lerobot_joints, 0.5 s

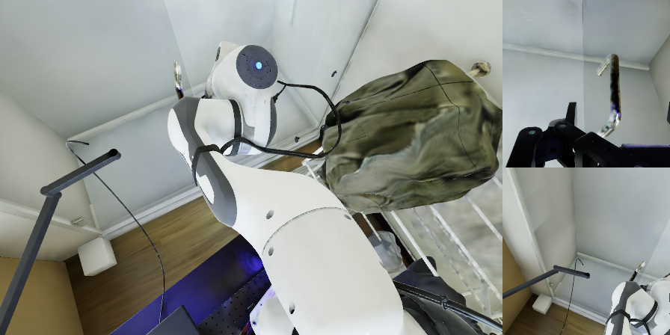R joints 57 -17 18 -134 26 148 -35, 568 -123 382, 55 2 -84, -3 100 0, 89. Camera 154 63 1000, 29 -23 -93, -62 -78 0
{"j1.pos": 57.1, "j2.pos": -17.2, "j3.pos": 18.2, "j4.pos": -134.5, "j5.pos": 26.3, "j6.pos": 147.6, "j7.pos": -34.8, "grip.pos": 100}

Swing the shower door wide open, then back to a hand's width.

{"j1.pos": 56.6, "j2.pos": -9.3, "j3.pos": 21.0, "j4.pos": -130.4, "j5.pos": 24.8, "j6.pos": 151.1, "j7.pos": -31.9, "grip.pos": 83}
